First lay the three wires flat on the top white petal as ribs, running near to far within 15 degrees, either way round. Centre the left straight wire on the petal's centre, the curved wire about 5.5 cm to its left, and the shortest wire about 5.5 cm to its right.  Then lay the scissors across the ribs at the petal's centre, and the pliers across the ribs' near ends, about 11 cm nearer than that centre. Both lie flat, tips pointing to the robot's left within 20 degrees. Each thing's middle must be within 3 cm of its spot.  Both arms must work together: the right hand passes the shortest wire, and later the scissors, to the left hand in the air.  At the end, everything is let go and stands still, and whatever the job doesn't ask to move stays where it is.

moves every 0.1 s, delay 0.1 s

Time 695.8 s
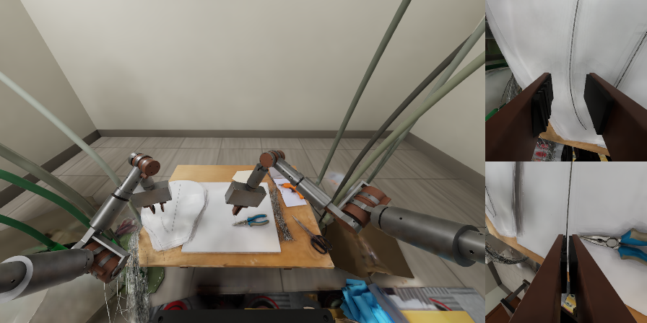C538 R493656358458590490587543522002e584610321 L407664366495600500594504534030e388631306 E500537

L615498525504508480500e554490514
L651486523504511474500e570483515
L658474513503511474500e572477513
L637468501502509478500e562476508
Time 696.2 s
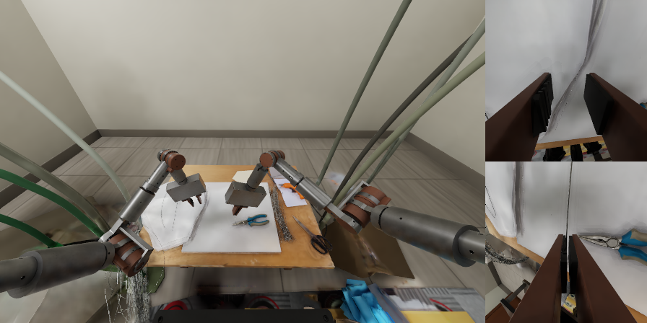C538 R494656358458590490587543522002e584610321 L456661376526597505594474523030e408627311 E500537

L589474496501506486500e540483503
L535489497500503495500e516493501
L506498499
hold
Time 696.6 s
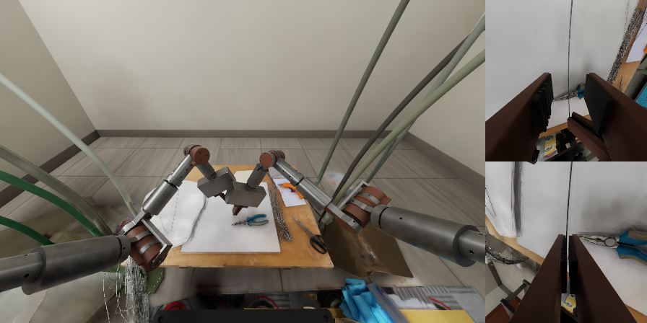C538 R494656358458590490587543522002e584610321 L488653376542591504590458515030e423620313 E500537

hold
hold
L502506500500500500488
L505510500500500500488
L503506500500500500495
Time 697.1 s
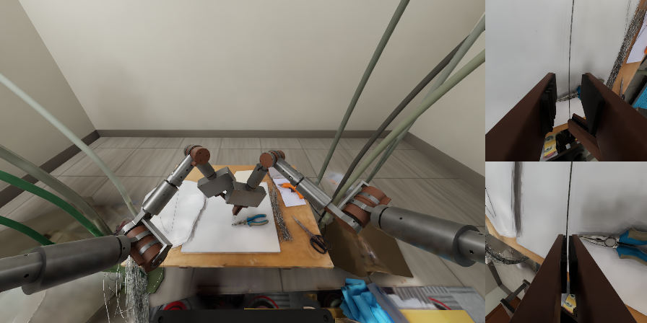C538 R493656358458590490587543522002e584610321 L488654376542591504589458515021e423620313 E500537

L503507500e486500506
L505509501e483499507
L501508501
L501505500
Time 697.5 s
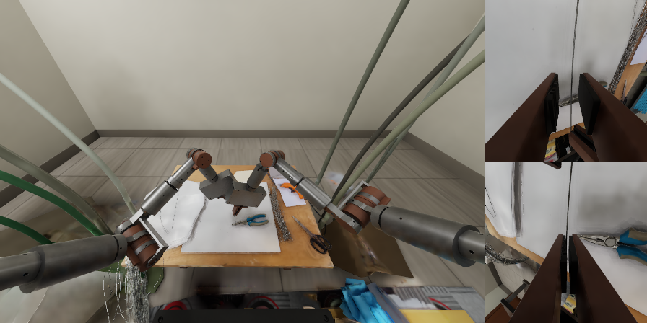C538 R493656358458590490587543522002e584610321 L490657377542591504590458515018e419620314 E500537

L501504500
L501502500500500500482e492499504
L501500500500500500482e492499504
hold
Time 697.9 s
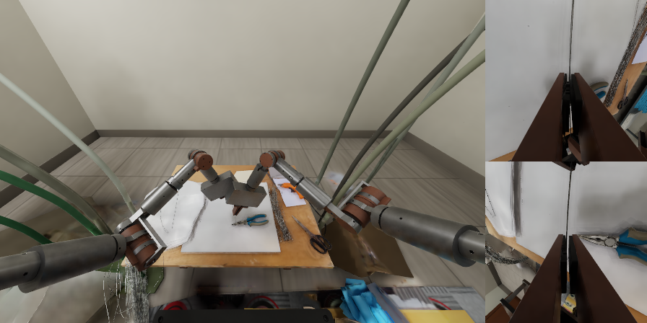C538 R494656358458590490588543522002e584610321 L491658376542591504589458515003e418620315 E500537

hold
hold
R500500500500500500535
R500499500500500500535
R501496500500500500519
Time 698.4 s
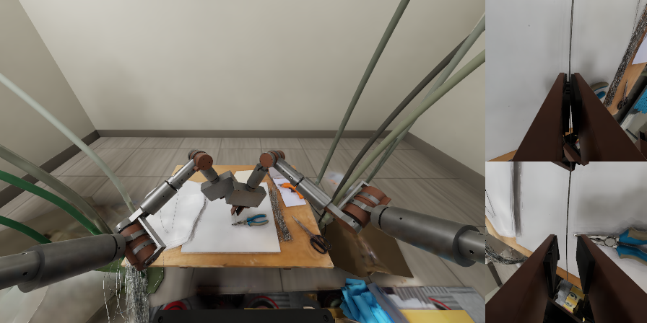C538 R494656358458590490588543522027e584610321 L491658376542591504589458515003e418620315 E500537

R503494501 Le490498505
R503494501 Le488497506
R503495501 L498501500
R502495501
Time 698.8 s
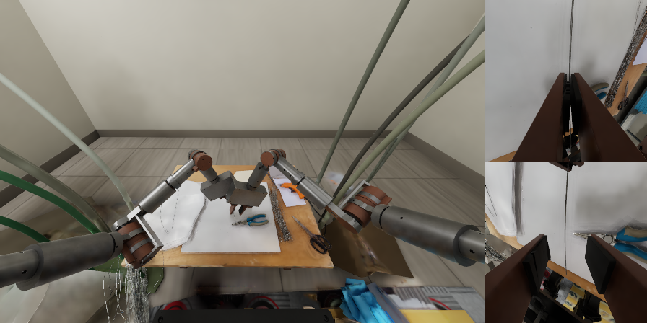C538 R495654358458590489588543521036e585610322 L490658377542591504590458515003e415619316 E500537

R500495500 L500499499
R500497500 L500499500
Le493498503
Le494499503
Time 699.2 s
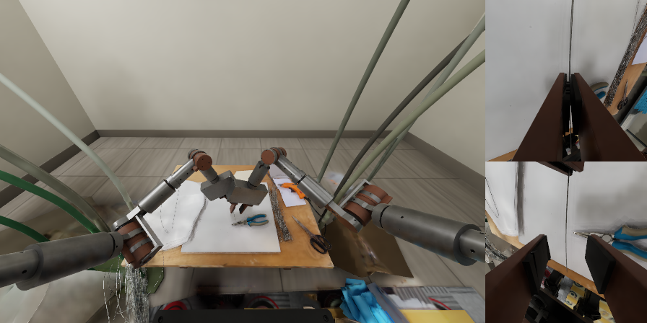C538 R495653358458590490588543521036e585610322 L490658376542591504589458515003e415619317 E500537

hold
hold
hold
hold
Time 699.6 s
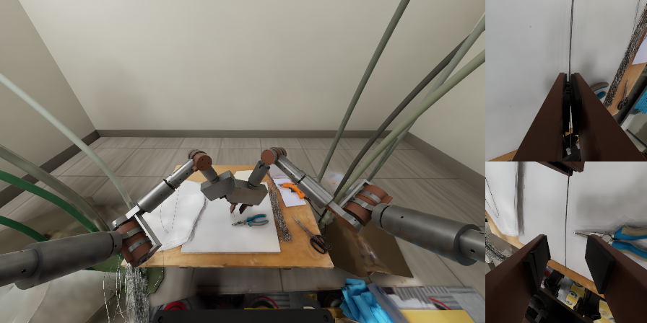C538 R495653358458590490588543521036e585610322 L490658377542591504590458515003e414619317 E500537

hold
hold
hold
hold
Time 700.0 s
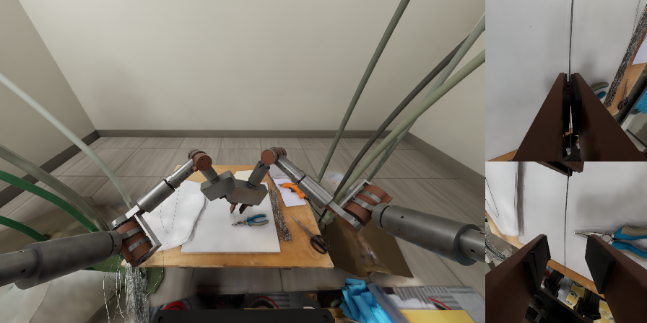C538 R495653358458590490588543521036e585610322 L490658376542591504590458515002e414619317 E500537

R499502500
R499504500
R500498499
R500491500
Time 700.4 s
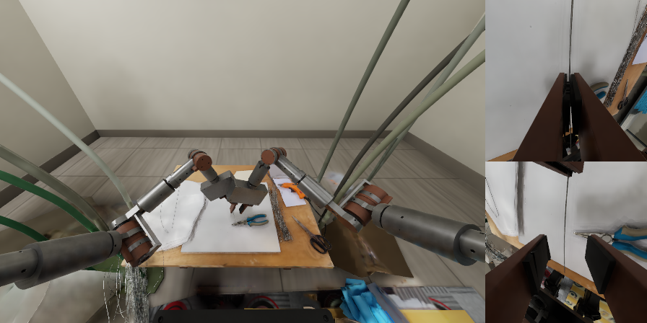C538 R495653358458590490588543521036e585609322 L490658376542591504590458515002e414619317 E500537

R500487500
R500486500
R500492501
R500497501
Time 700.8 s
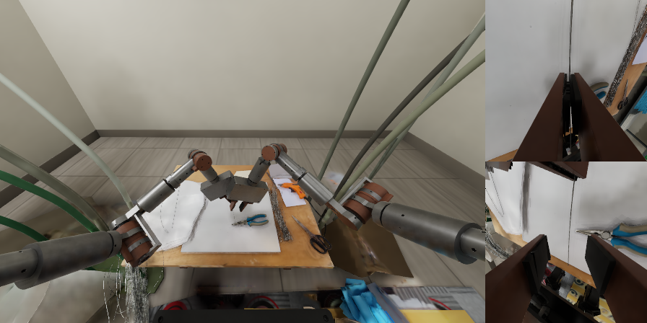C538 R495649358458590490588543521036e585608323 L490658376542591504590458515002e414619317 E500537

hold
hold
hold
hold
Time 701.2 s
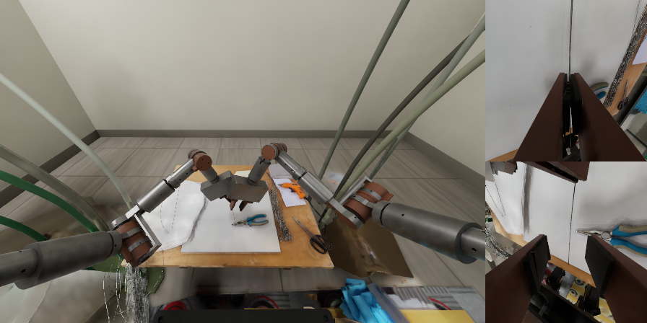C538 R495648358458590490588543521036e585607323 L490658376542591504590458515002e414619317 E500537

hold
hold
hold
L488501506502500502499e498502498
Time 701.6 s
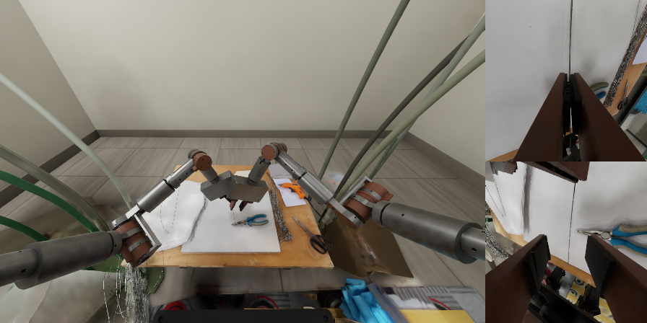C538 R495648358458590490588543521036e585607323 L490658376542591504590458515002e414619317 E500537

L458504520504500506499e496506496
L422508531505499512499e494508494
L397512527502498515499e493510492
L391514513498497516499e493511491
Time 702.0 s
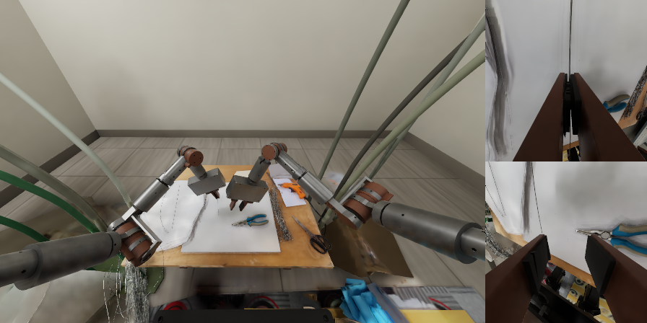C538 R495648358458590490588543521036e585607323 L466660385529595509594470513002e412621316 E500537

L405513499495497513499e494509492
L441509494496498507499e496506494
L478504497498499503499e499503497
L496501499
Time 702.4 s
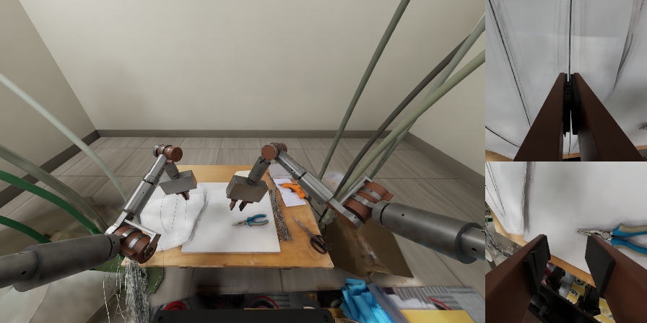C538 R495648358458590490588543521036e585607323 L433665385513599504597486517002e410624313 E500537

hold
hold
hold
hold
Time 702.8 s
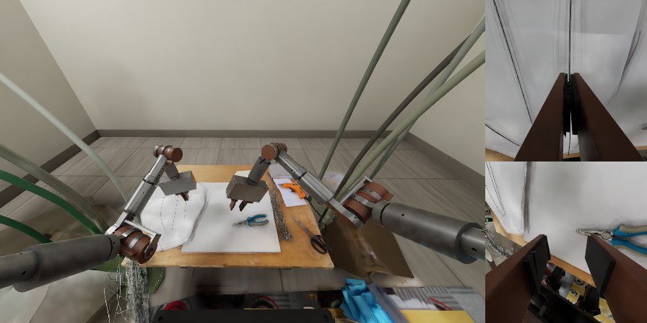C538 R495648358458590490588543521036e585607323 L433665385513599504598486517002e410624313 E500537

hold
hold
hold
hold
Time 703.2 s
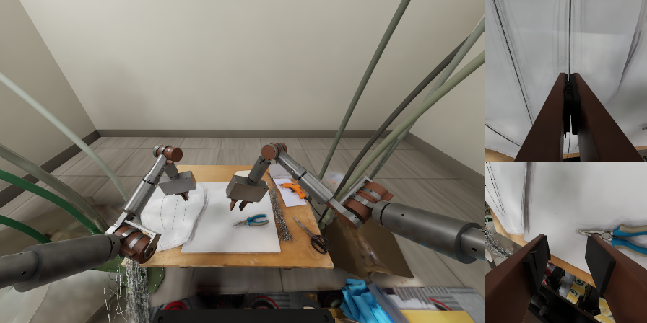C538 R495648358458590490588543521036e585607323 L433665385513599504598486517002e410624313 E500537

hold
hold
hold
R504502504502500499500e503500501
R516505514506501498500e515501504
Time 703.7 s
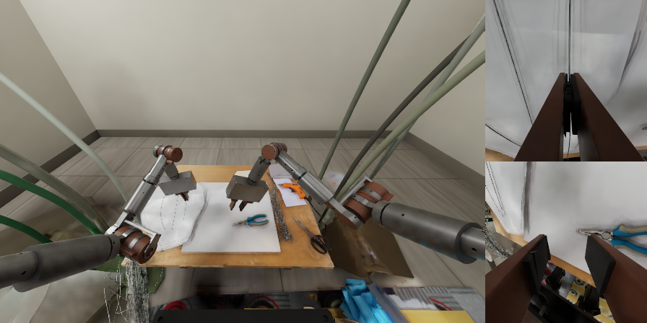C538 R495648358458590490588543522036e586608324 L433665385513599504598487517002e410624313 E500537

R533508525511502497500e533504507
R549511532516502495500e549504508
R561514533519501493500e561503507
R570515527520499492500e571501503
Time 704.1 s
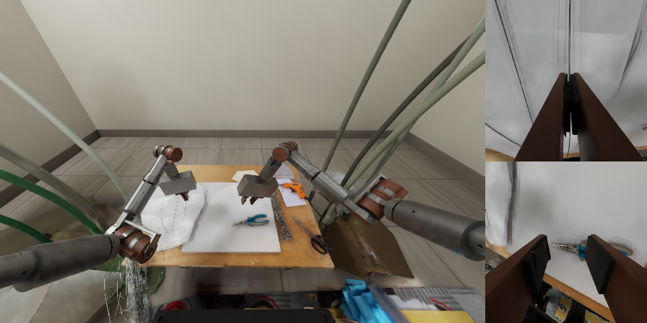C538 R513651371464592512590532529036e605608326 L433665385513599504598487517002e410624313 E500537

R576517516520497492500e579498498
R578519502518495491500e583493492
R577521487514494491500e580487486
R573521474510492492500e576483481
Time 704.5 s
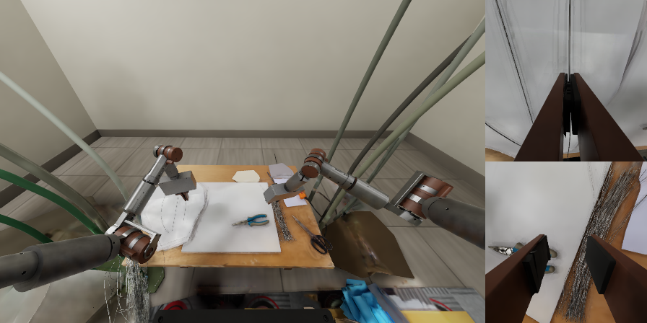C538 R544658373472590535590512541036e636605324 L433665385513599504598486517002e410624313 E500537

R567520463506492492500e569480477
R559518458504493494500e559479476
R547514459502493496500e549480477
R536510465500495496500e534484482
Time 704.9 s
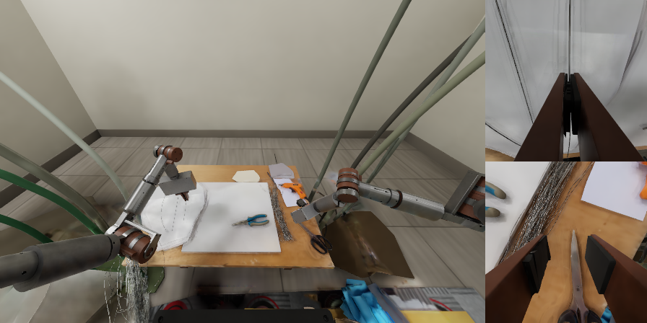C538 R566664359475589538586502551036e659599317 L433665385513599504598486517002e410624313 E500537

R521505479499497498500e519490489
R508502492e508496495
R502501499
hold
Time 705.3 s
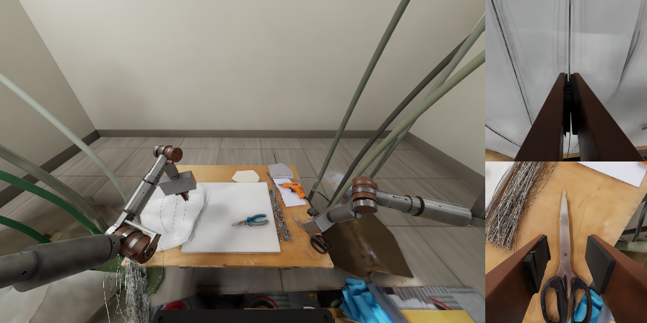C538 R573666352476590537584501554036e667595313 L433665385513599504598486517002e410624313 E500537

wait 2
R500506500 L501502500
R499511500 L501505500
R498513500 L500506500
R498512500 L500505500
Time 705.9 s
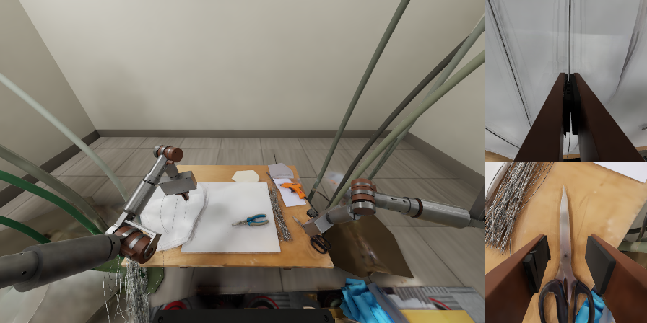C538 R573670352476590537584501554036e667596312 L433666385513599504598486517002e410624313 E500537

R499508500 L500503500
R500506500 L500503500e492502500
R500505500e499496503 L500504500e491502500
R500504499e499495503 L498503500
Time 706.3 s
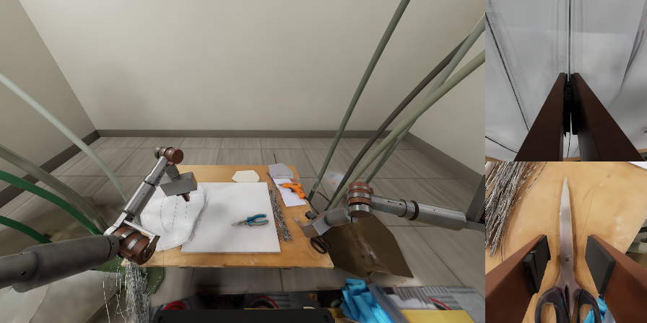C538 R573673352476590536584501554036e666597312 L433667385513599504598486517002e409624313 E500537

R500503500 L499502500
R500502501 L500503500
R500502500 L500503500
R500502500500500500464 L500501500500499500535
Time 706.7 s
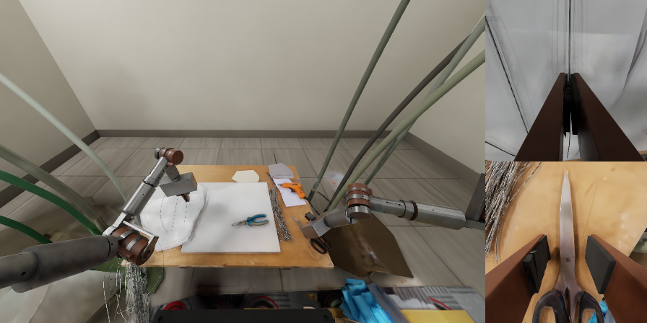C538 R573674352476590536584501554036e666597313 L433668385513599504598486516002e408625313 E500537

R500501500500500500464 L500501500500499500535
R500500500500500500483 L500501500500500500518
R500500500500500500483
R500500500500500500483
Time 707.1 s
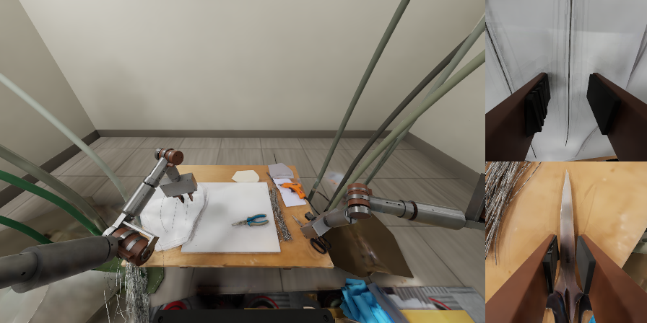C538 R573674352476590537584501554018e666597313 L433669385513599504598486517036e408625312 E500537

hold
R500496500 L500496500
R500492500 L500492500
R498490499 L500491500
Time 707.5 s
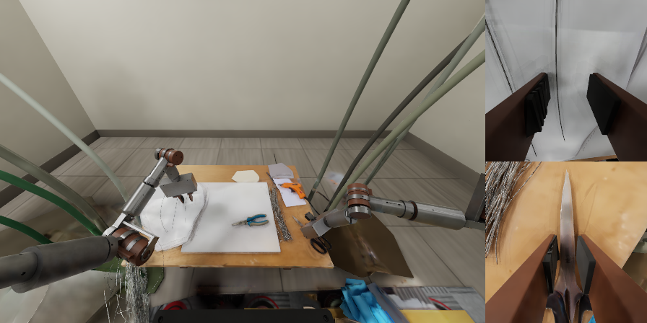C538 R573674352476590536584501554018e666596313 L433668385513599504598487517036e408625312 E500537

R497487500 L500491500
R498491500e499489506 L501495500
R496492500e497490507 L501495500e494498503
R494489500 L500493500e493498503
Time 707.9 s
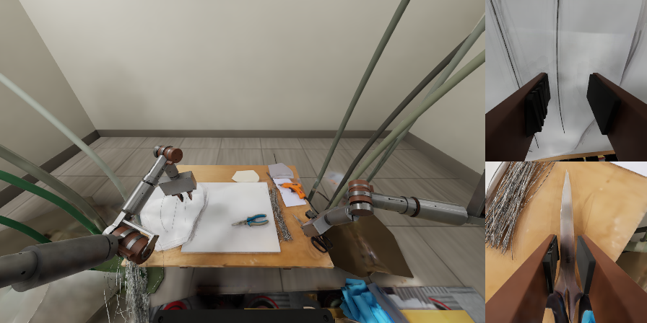C538 R572669351476590536584501554018e666594314 L433665385513599504598487517036e408624313 E500537

R494492500 L499495501
R497497501 L500498501
hold
hold
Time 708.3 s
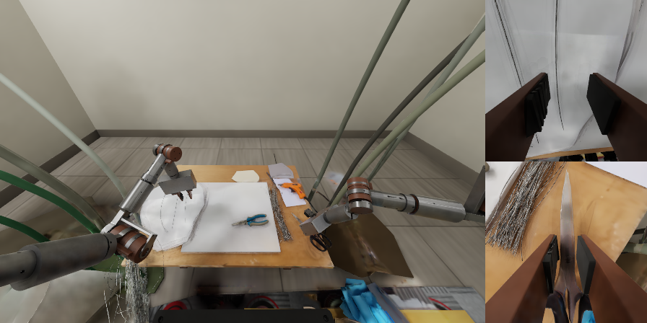C538 R570667351476590536584501554018e663593316 L433664385513599504598486517036e407623314 E500537

hold
R496500502501499500490e496503502
R484500507503498500490e486510506
R468500513504497500490e472520511
R451499516505495500490e458529514
R438497516506495500490e445536513
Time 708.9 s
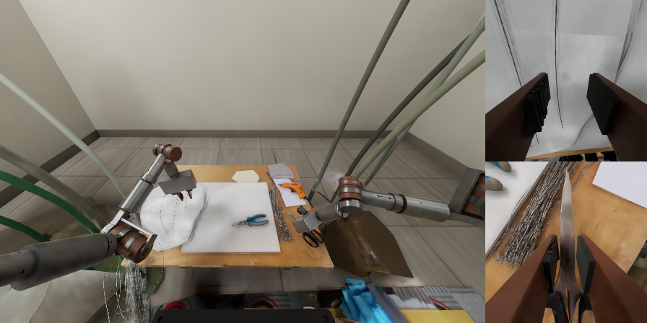C538 R561666356475588540582498557018e655598319 L433664385513599504598486517036e407623314 E500537

R428495513506496501490e434540510
R421494507505498502490e425541503
R419493500503499502490e419540495
R421492491500500502490e416536487
